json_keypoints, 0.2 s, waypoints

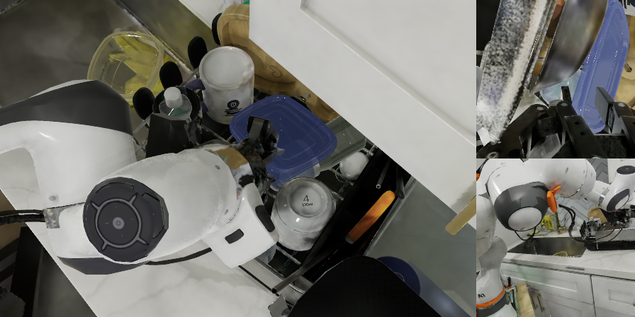R 761 6 136, 44 48 -76, 24 76 61, 32. Camera 692 -313 780, 3 46 -89, 100 -7 0
{"arm": {"points": [709.2, -51.2, 227.5, 755.4, -13.9, 120.1, 767.6, 25.5, 151.5]}}

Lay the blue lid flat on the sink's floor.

{"arm": {"points": [708.4, -51.1, 228.3, 758.1, -1.4, 130.5, 762.7, 13.8, 142.7]}}
